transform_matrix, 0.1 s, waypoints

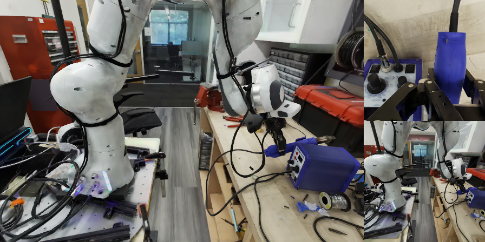R 635 89 72, 38 -9 -92, 22 97 -1, 39. Camera 209 -477 480, 4 89 -45, 100 -4 3
matrix: -0.897 0.225 0.382 0.635 0.205 0.974 -0.093 0.089 -0.393 -0.005 -0.920 0.072; gripper: 0.039

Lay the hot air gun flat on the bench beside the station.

matrix: -0.897 0.228 0.378 0.635 0.208 0.974 -0.093 0.099 -0.389 -0.005 -0.921 0.122; gripper: 0.000
